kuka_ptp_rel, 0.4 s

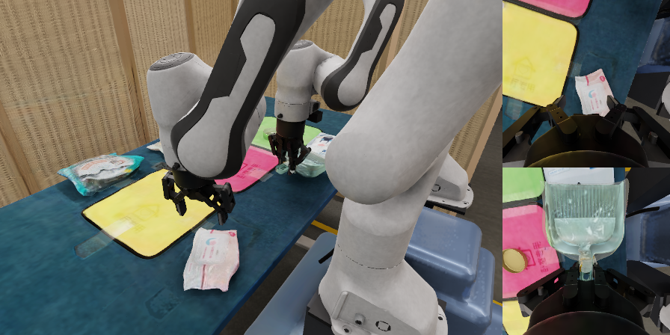R joints -21 -1 62 -157 -4 157 97, 301 7 73, 4 -3 -100, -99 13 -4, 23. L joints -9 -18 30 -169 1 153 47, 320 329 98, 5 -14 -99, -95 -30 0, 85. Camera -68 691 520, 51 -70 -50, -81 -59 0

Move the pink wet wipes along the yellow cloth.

R: PTP_REL {A1 5.45, A2 4.39, A3 -7.14, A4 0.84, A5 -9.67, A6 1.09, A7 7.63}
R: GRIP(0.0)
L: PTP_REL {A1 0.83, A2 1.26, A3 2.01, A4 0.75, A5 -1.20, A6 0.39, A7 -0.30}
L: GRIP(85.0)
